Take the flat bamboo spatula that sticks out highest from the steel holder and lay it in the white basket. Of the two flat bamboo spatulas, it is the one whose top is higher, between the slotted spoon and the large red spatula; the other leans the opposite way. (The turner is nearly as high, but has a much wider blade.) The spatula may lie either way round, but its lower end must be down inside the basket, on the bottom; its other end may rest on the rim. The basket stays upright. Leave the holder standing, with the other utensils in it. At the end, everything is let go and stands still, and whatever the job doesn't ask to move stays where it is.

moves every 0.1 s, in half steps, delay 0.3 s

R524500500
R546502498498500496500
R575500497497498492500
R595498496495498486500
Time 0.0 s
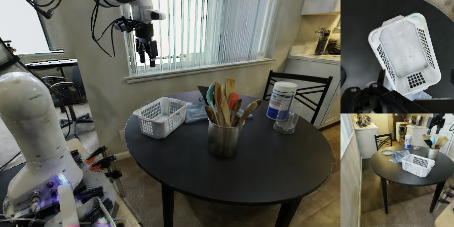C527 R474535437500600507442495581088e390452347

R607494498494496481500
R609490498494496479500
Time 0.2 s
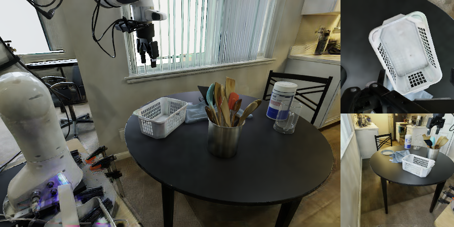C527 R477535437501600507443495582088e391452348

R609488498494494477500
R609484498492494477500
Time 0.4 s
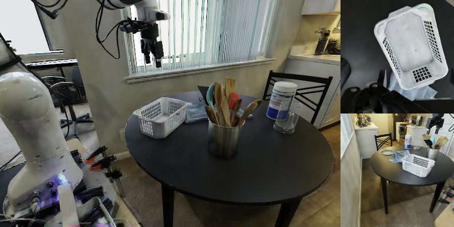C527 R483535437505600506443498582088e393452350

R609482498492494477500
R609482498492496477500
